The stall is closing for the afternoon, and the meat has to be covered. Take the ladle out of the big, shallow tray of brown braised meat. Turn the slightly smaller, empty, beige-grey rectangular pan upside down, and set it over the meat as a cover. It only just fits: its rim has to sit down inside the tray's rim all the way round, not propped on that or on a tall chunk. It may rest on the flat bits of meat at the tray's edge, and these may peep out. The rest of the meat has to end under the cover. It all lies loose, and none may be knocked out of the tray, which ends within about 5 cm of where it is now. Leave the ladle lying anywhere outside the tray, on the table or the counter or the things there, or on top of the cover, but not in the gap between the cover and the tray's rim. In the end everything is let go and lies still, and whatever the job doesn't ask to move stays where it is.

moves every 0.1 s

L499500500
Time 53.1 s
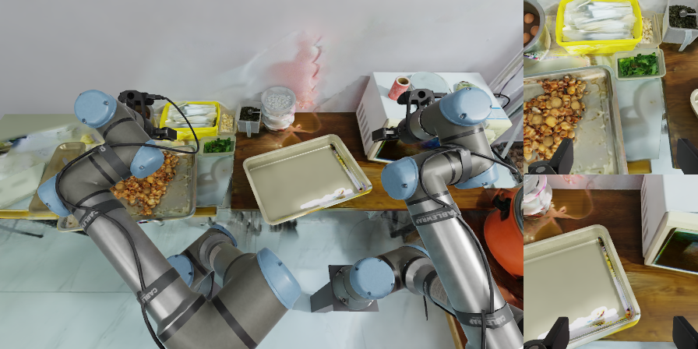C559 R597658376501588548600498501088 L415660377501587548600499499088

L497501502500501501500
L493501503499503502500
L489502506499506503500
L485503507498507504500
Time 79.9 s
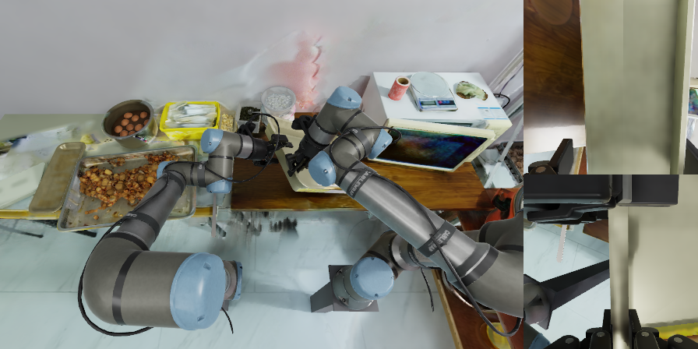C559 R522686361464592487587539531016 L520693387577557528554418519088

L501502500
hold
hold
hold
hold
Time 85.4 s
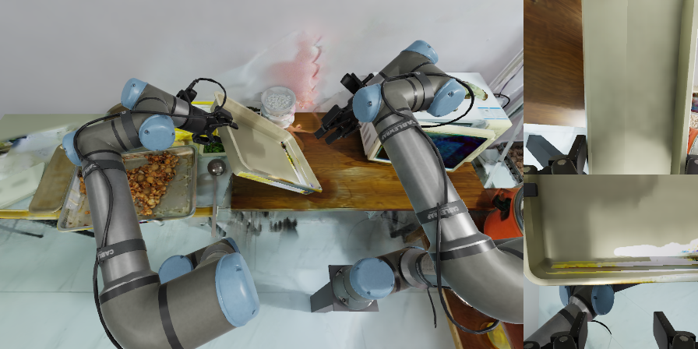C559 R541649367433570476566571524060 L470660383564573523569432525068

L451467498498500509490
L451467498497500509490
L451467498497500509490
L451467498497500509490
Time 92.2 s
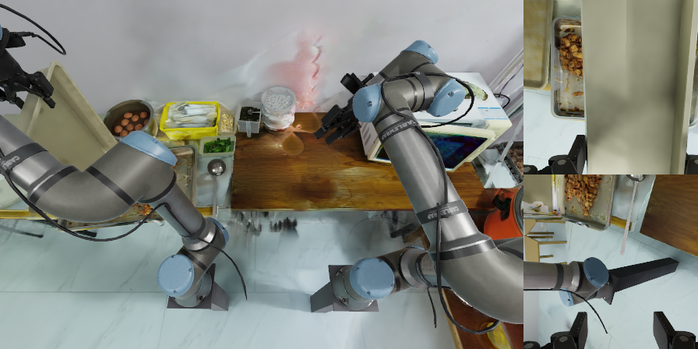C559 R541649367433571476566571524060 L337630380498600500598502519068

L482500501
L482501500
L483501501500501502490
L483501500
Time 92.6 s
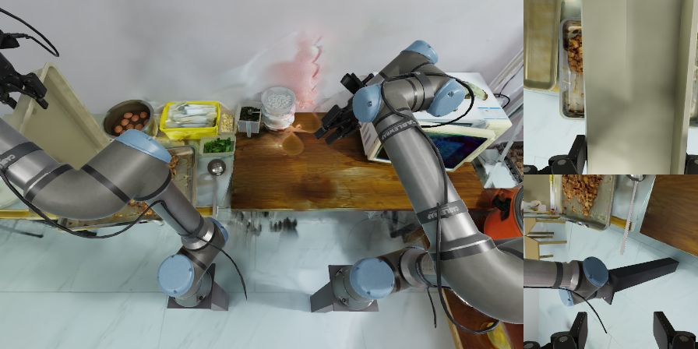C559 R541649367433571476566571524060 L332630380497600499598503518068

L483500501
L483501500500501502490
L484501501
L483501500499501503490
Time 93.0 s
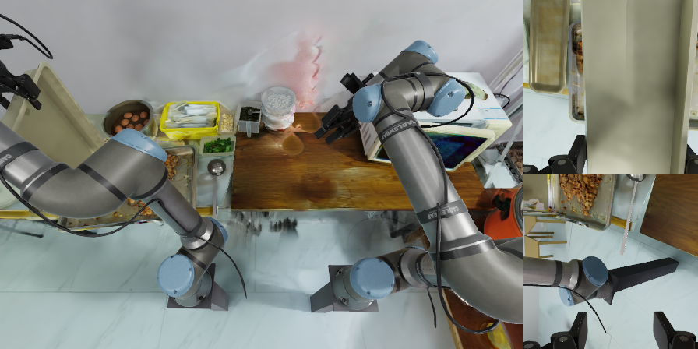C559 R541649367433571476566571524060 L326631381494600500598506517068

L483501501
L482501500
L482501501500501502490
L483502500
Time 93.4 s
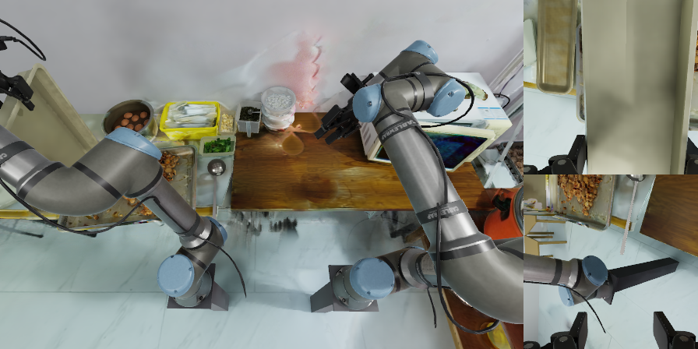C559 R541649367433571476566571524060 L320632381493600499598507516068

L484501501500502502490
L489501500
L491500500499501502490
L490500500
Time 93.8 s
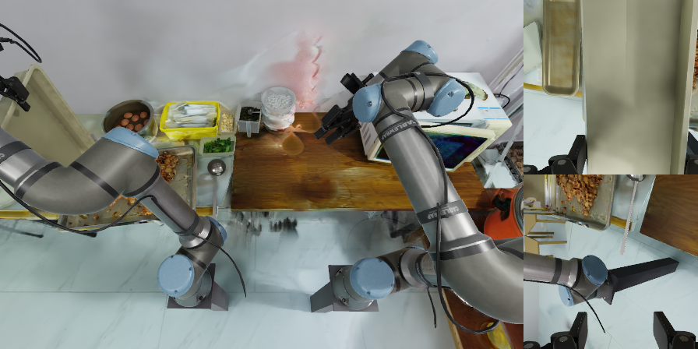C559 R541649367433571476566571524060 L316633381491600498599509515068

L488500500
L489500501
L491500500500501501490
L491500500
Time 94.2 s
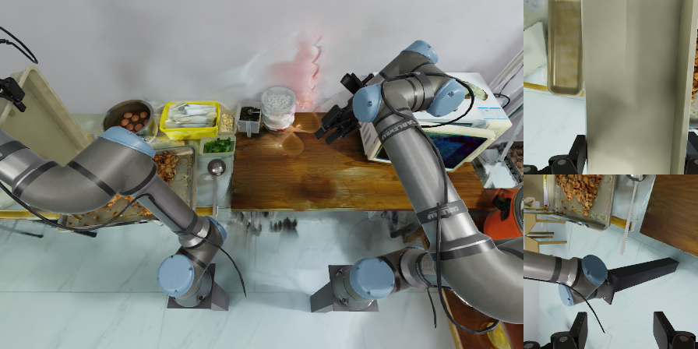C559 R541649367433570476566571524060 L312633381491600498599510514068

L492499500
L493500500
L494500500500500502490
L494500499
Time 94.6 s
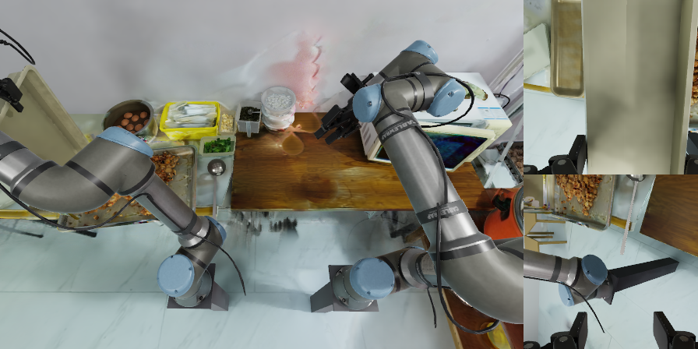C559 R541649367433570476566571524060 L310634381490599498598510514068

L494499499
L496497499
L496499500
L496500500
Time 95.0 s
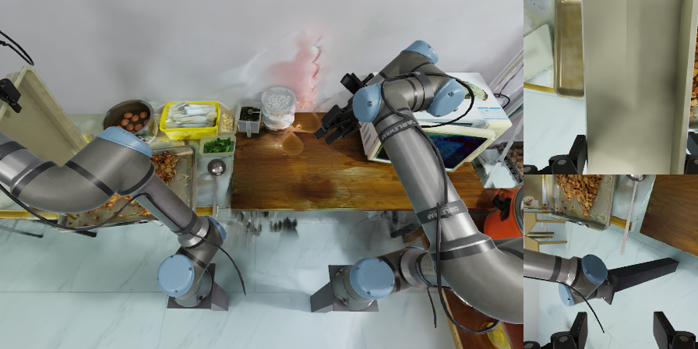C559 R541649367433570476566571524060 L308634381489599498598511514068

L496499500
L497499499
L497499499
L497499499499501501490
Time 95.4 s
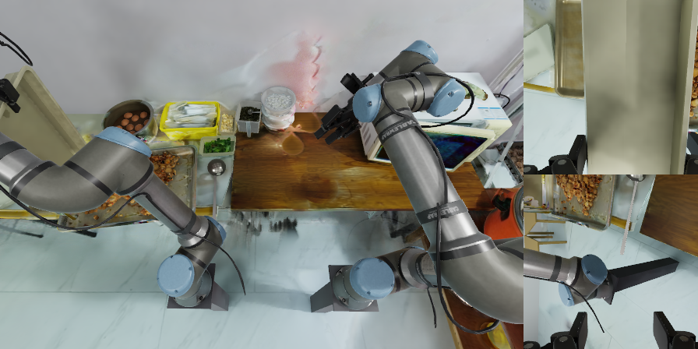C559 R541649367433570476566571524060 L307634381489599498598511514068

L496499500
L496499500
L497499500
L497499499
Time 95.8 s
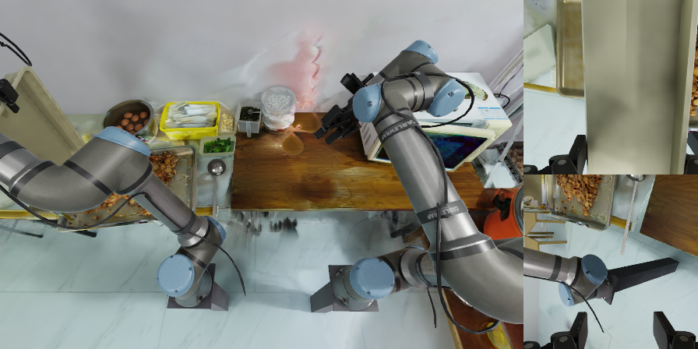C559 R541649367433570476566571524060 L306634381488599498598512513068

L497499499
L497499499
L498499500
L498499500
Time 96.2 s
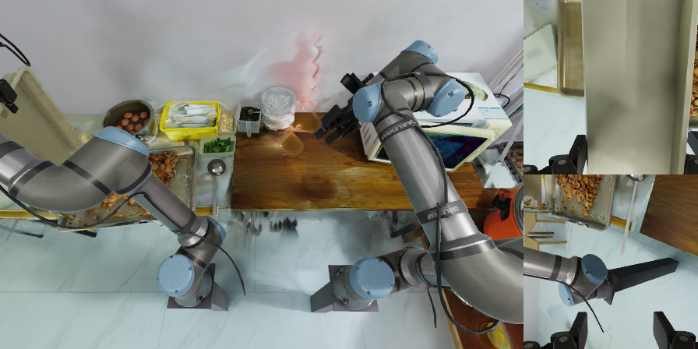C559 R541649367433570476566571524060 L305634381488599498598512513068

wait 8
L500501500
hold
L500503499
L501501499
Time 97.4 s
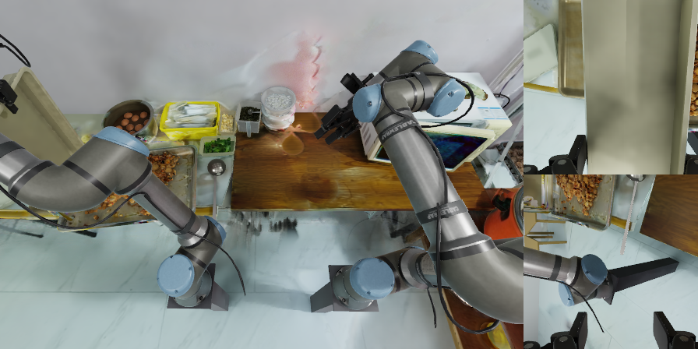C559 R541649367433570476566571524060 L305634381488599498598512513068

L501502498
L500502499
L501502498
L500502499
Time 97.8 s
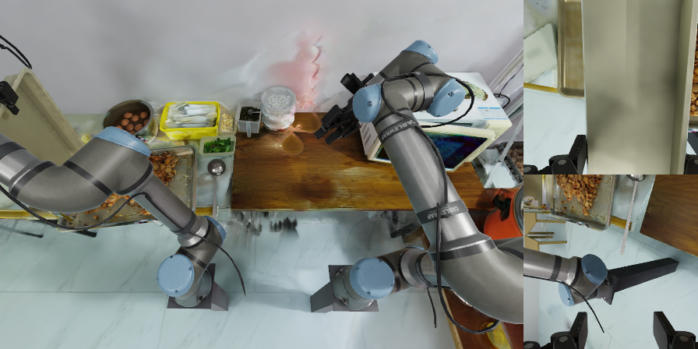C559 R541649367433570476566571524060 L305636381488599498598512513068

L501502498
L500503499
L501502499
L500502499
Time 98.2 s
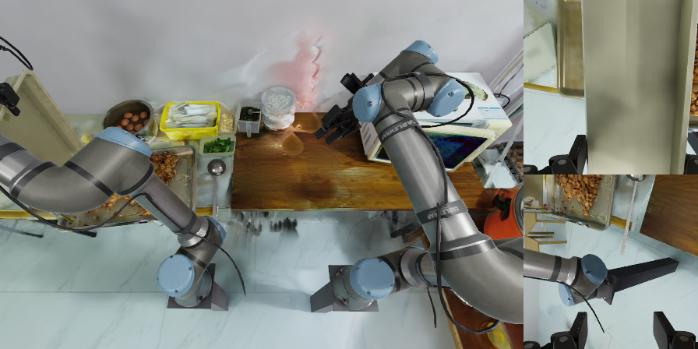C559 R541649367433570476566571524060 L305637381488599498598512513068

L500502499
L500503498
L500502498
L501502498
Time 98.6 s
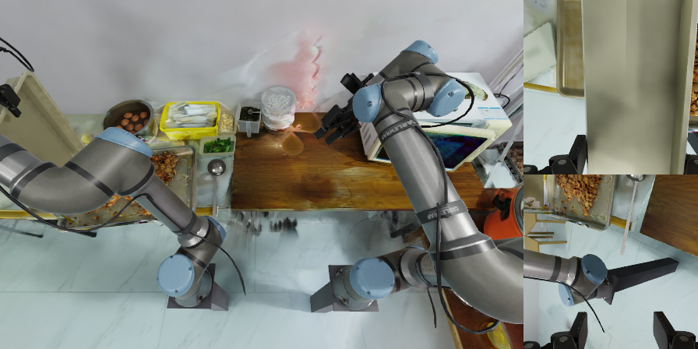C559 R541649367433570476566571524060 L305637380488599498598512513068

L501502499
L501503499
L500502499
L500502499
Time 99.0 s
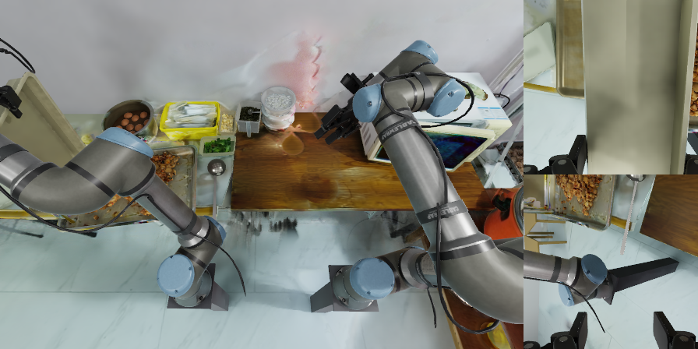C559 R541649367433570476566571524060 L305638380488599498598512513068

L500502499
L501502499
L500502499
L500502499
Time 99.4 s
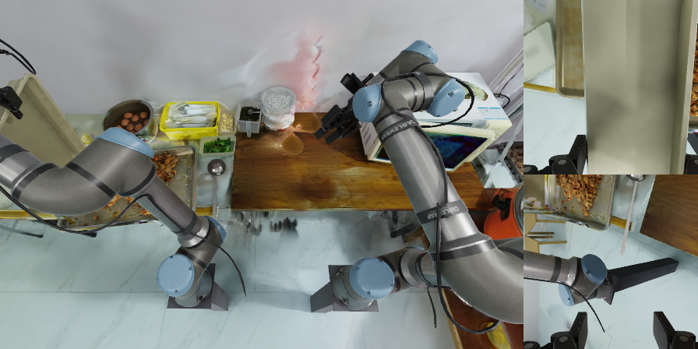C559 R541649367433570476566571524060 L305639380488599498598512513068

L500502499
L501502499
L501502499
L500503499
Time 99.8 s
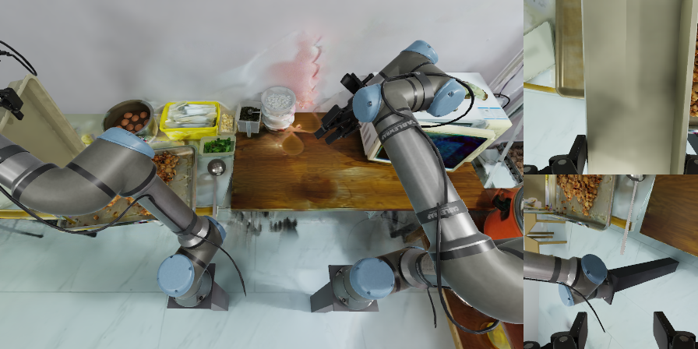C559 R541649367433570476566571524060 L305640380488599498598512513068

L500502500
L500502500
L501502500
L501503500
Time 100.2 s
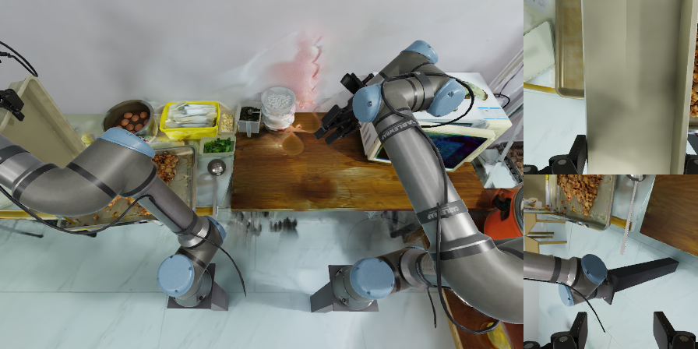C559 R541649367433570476566571524060 L305641380488599498598512513068

L501503499
L501502500
L501502499
L500502500
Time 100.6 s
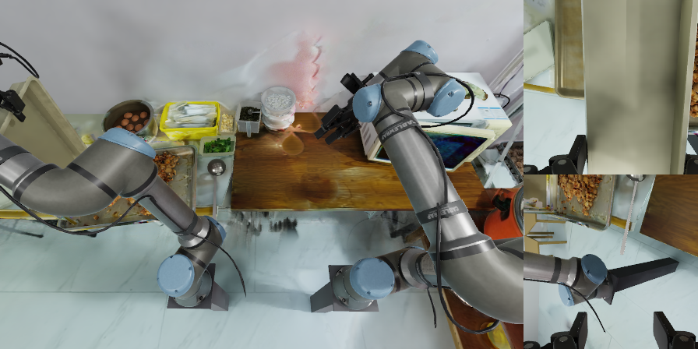C559 R541649367433570476566571524060 L305642380488599498598512513068

L500503499
L500503500
L501503499
L501502500
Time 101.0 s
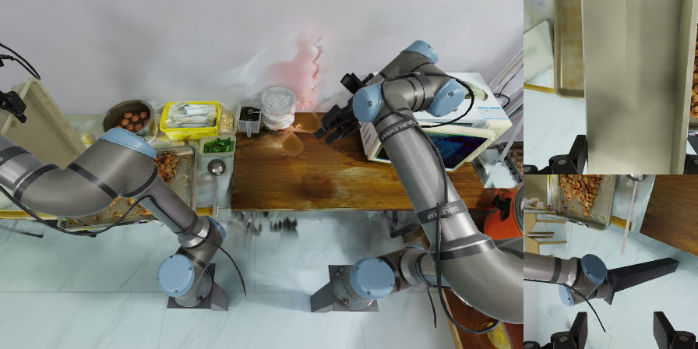C559 R541649367433570476566571524060 L305643380488599498598512513068

L501502499
L500503500
L501503500
L500502500
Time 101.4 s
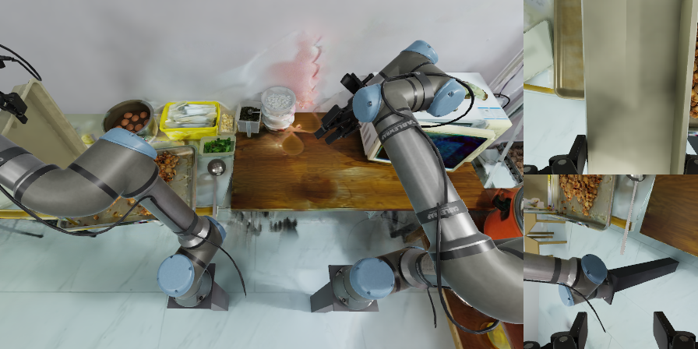C559 R541649367433570476566571524060 L305644380488599498598512513068

L501502499
L501502499
L501503499
L500502500
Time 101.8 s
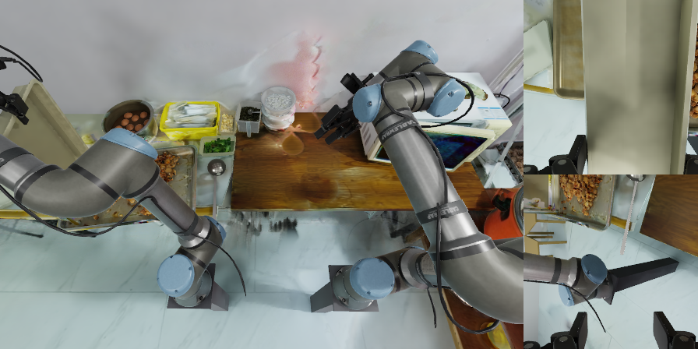C559 R541649367433570476566571524060 L305645380488599498598512513068

L500502500
L500502500
L500503500
L501503499
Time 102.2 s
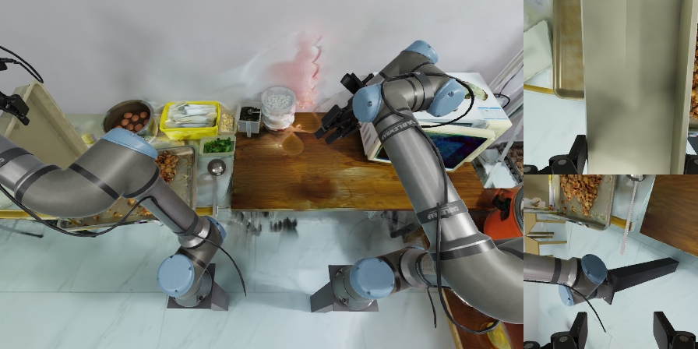C559 R541649367433570476566571524060 L305646380488599498598512513068

L501503499
L501502499
L500502500
L501502500
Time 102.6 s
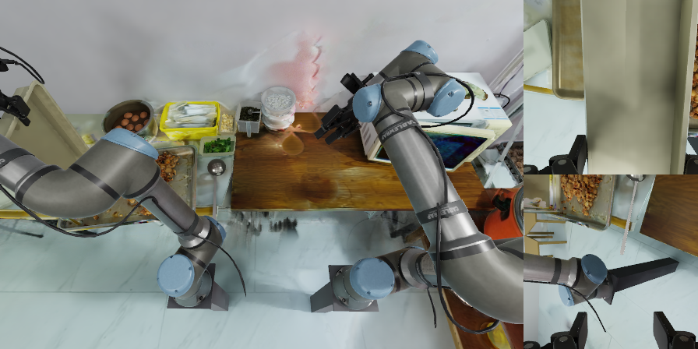C559 R541649367433570476566571524060 L305647380488599498598512513068

L501502500
L501502499
hold
L501502499
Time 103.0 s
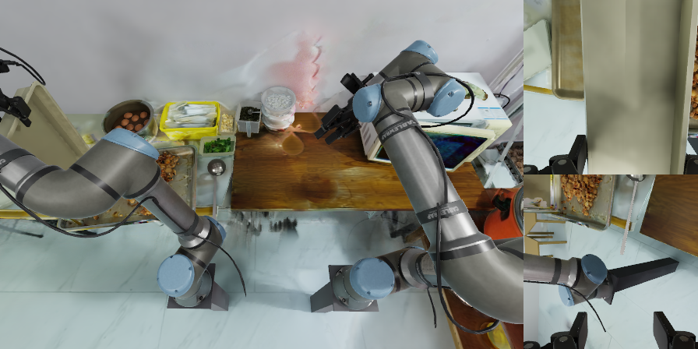C559 R541649367433570476566571524060 L305648380488599498598512513068

L501502499
L501503500
L500500500
hold
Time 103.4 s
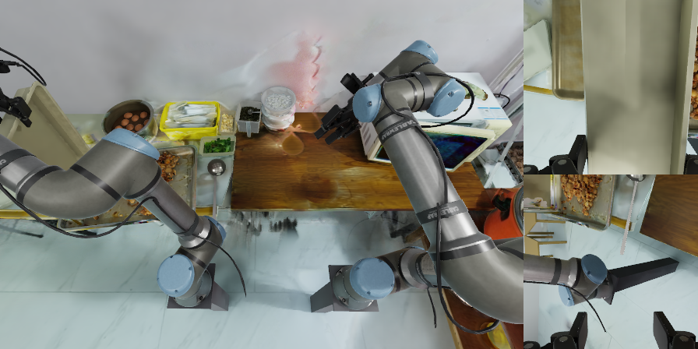C559 R541649367433570476566571524060 L305648380488599498598512513068

hold
hold
hold
L506502501500500501490
L512504501500500503490
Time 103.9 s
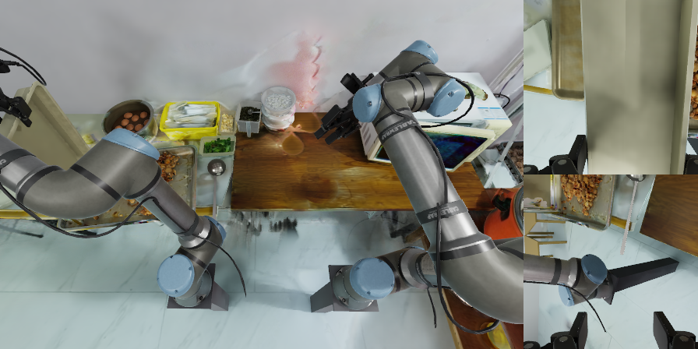C559 R541649367433570476566571524060 L305648380488599498598512513068

L517504502500500504490
L517504501499500504490
L516504502499500504490
L517504501499500504490
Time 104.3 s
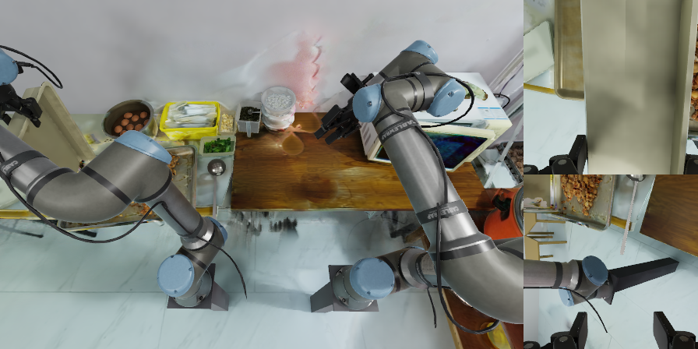C559 R541649367433570476566571524060 L312649381481598497597519513068

L517503502499500504490
L514503501
L514503501500500503490
L514504501500501503490
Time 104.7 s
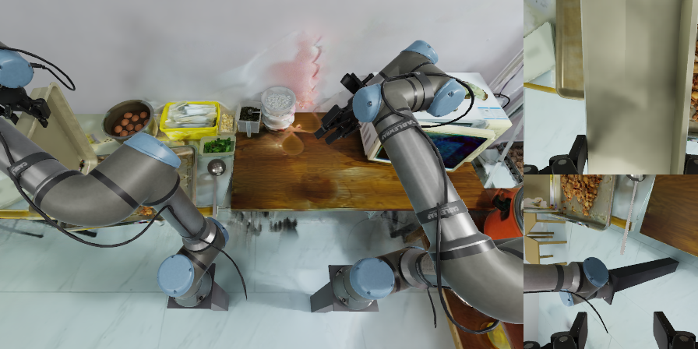C559 R541649367433570476566571524060 L317649382477597497596523513068

L517505502500500504490
L517505502499500504490
L517506502499500504490
L517506501499500504490
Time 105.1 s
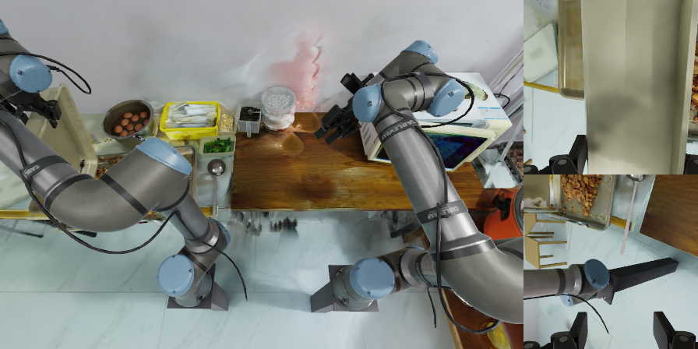C559 R541649367433570476566571524060 L322650383472596496595528512068

L517505501499500504490
L515504501
L514505501499500503490
L514505502500500503490
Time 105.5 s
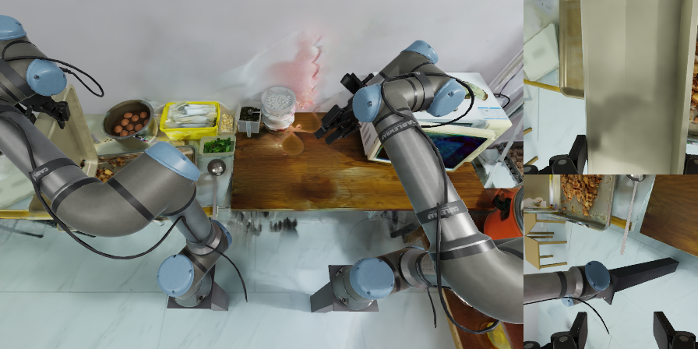C559 R541649367433570476566571524060 L327652383468595495594533512068

L517507502500500504490
L516506502500500504490
L516507501499500504490
L516507501499500504490
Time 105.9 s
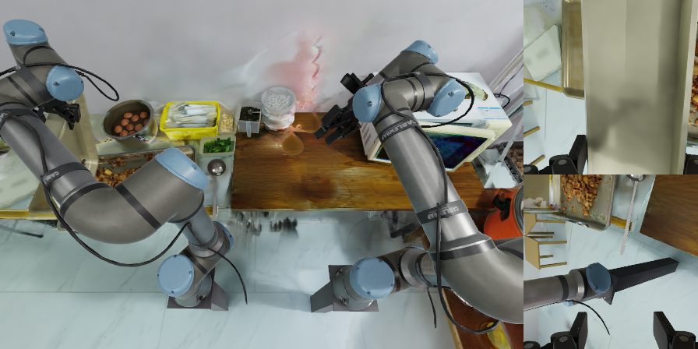C559 R541649367433570476566571524060 L333653384463593495592538512068

L516507501499500504490
L514506501500500503490
L514506501500500503490
L514506502500500503490
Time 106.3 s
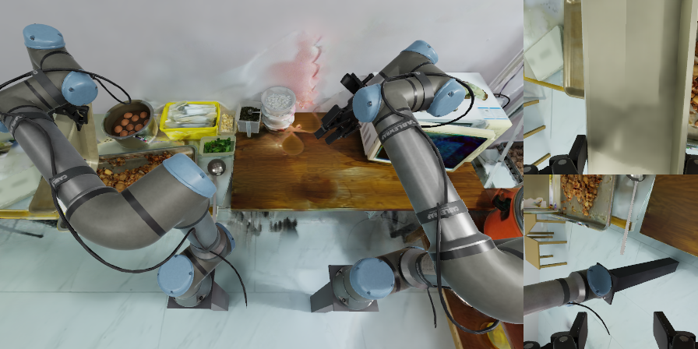C559 R541649367433570476566571524060 L338655385459591494590542512068

L516507502499500504490
L516508502499500504490
L516508501499501504490
L515508501499500504490
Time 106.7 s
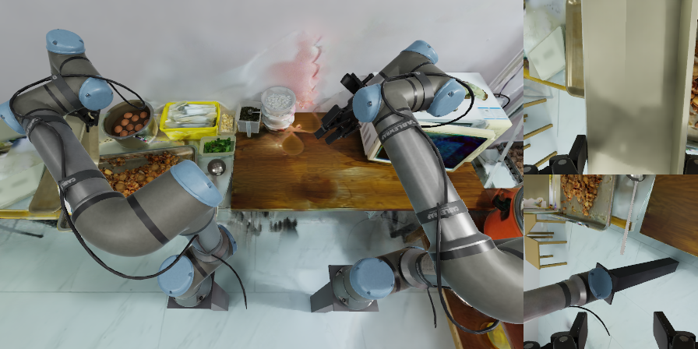C559 R541649367433570476566571524060 L343658386454589494588546511068

L515508501499500504490
L513507501500500503490
L513507501500500503490
L514508501500500503490
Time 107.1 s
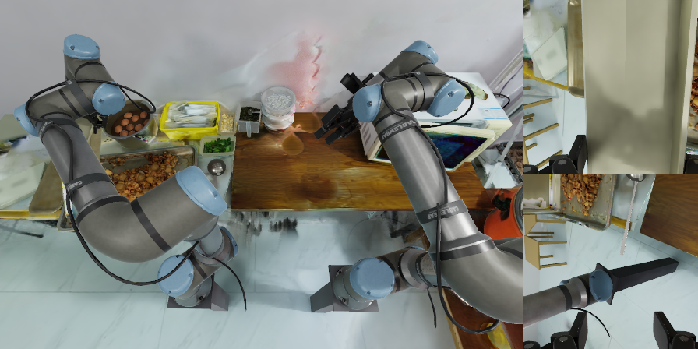C559 R541649367433570476566571524060 L348660387450586493586550511068

L516509501499500504490
L515510501499500504490
L515510501499500504490
L515510501500500504490
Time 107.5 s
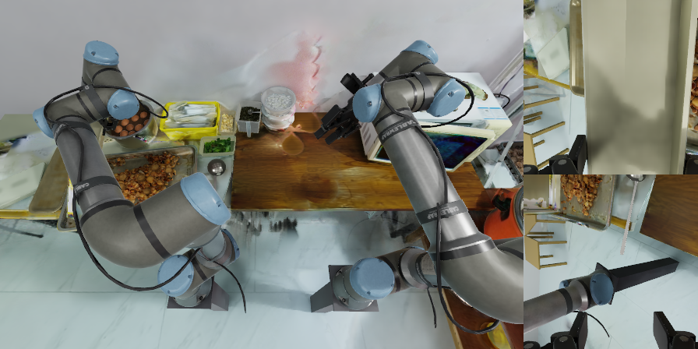C559 R541649367433570476566571524060 L353663387446584492583555511068

L515509501500500504490
L512508501499500503490
L512508501499500503490
L512510500499500503490
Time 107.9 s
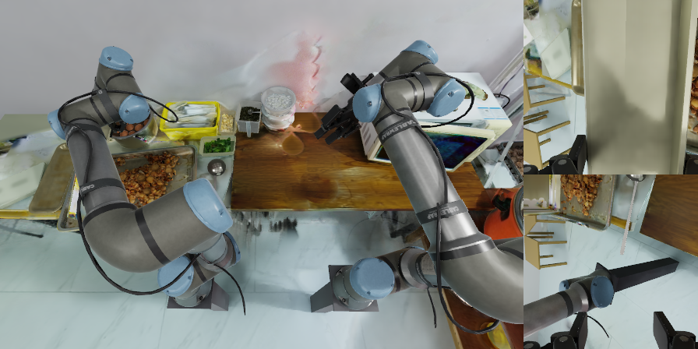C559 R541649367433570476566571524060 L357665388442581492580559510068

L513512500500500504490
L513512500499500504490
L513512501499500504490
L514512501499500504490
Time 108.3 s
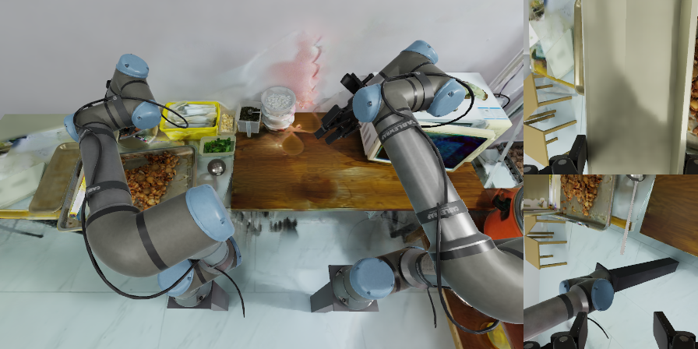C559 R541649367433570476566571524060 L362668389438578491577563510068

L514512501499500504490
L512510500499500503490
L511510500499500503490
L511512501500500503490
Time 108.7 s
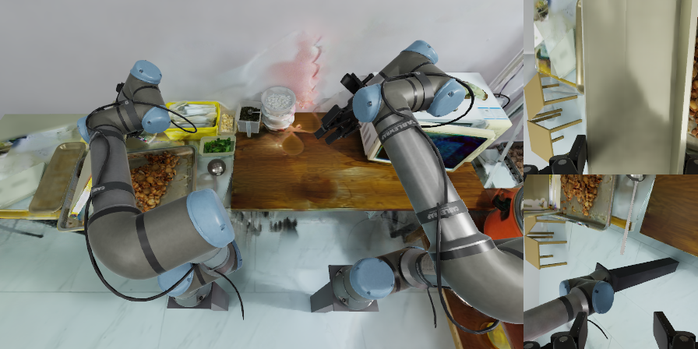C559 R541649367433570476566571524060 L366672389434575491574566510068

L513514501500500504490
L513514501499500504490
L513513500499500504490
L513513501499500504490
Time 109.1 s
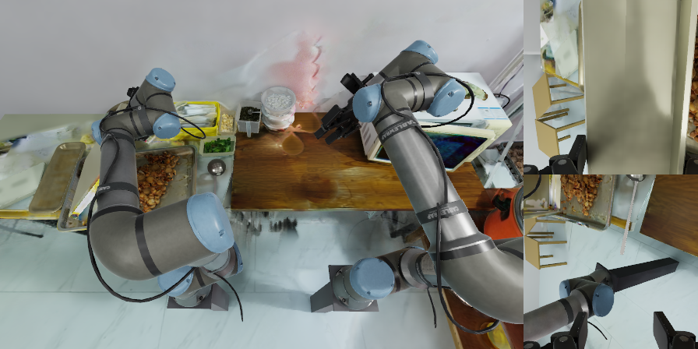C559 R541649367433570476566571524060 L371676390430571491571570509068

L513513501499500504490
L511511501499500503490
L510511500499500503490
L510513500499500503490
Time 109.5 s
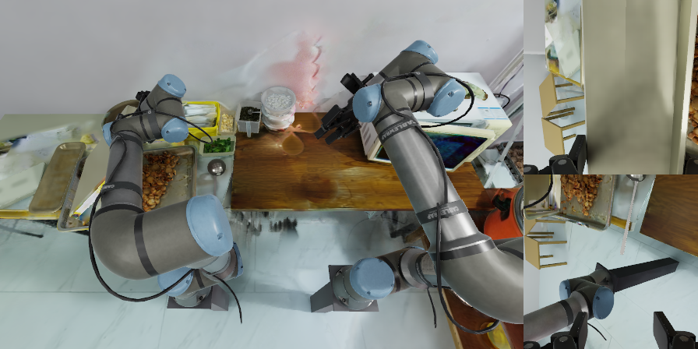C559 R541649367433570476566571524060 L374678390428569490568573509068

L511515501499500504490
L511515501499500504490
L511515500499500504490
L512515500499500504490
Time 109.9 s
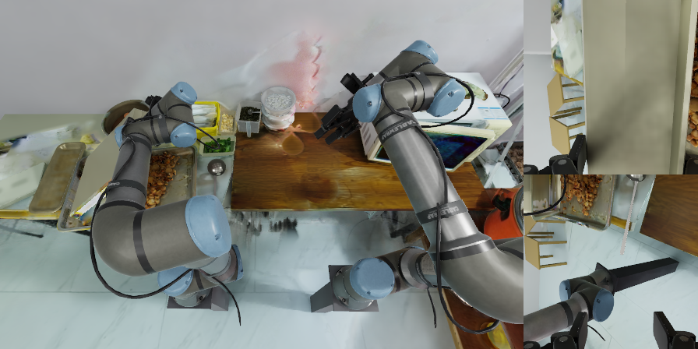C559 R541649367433570476566571524060 L378683391424564490563577508068

L511514500499500504490
L510512501499500503490
L509511500499500503490
L508511500
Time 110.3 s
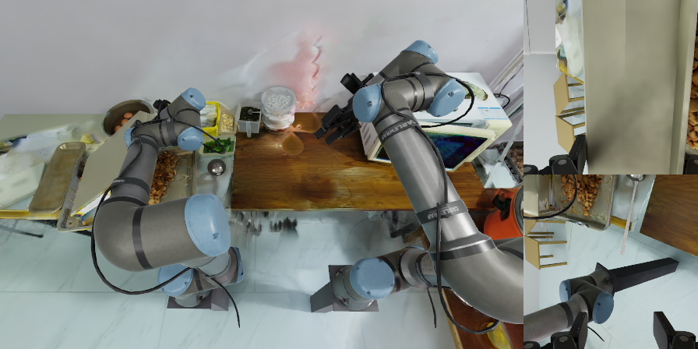C559 R541649367433570476566571524060 L382687391421561489560580508068

L507512500500500502490
L505511500500500502490
L506510500499500502490
L505509499499500502490
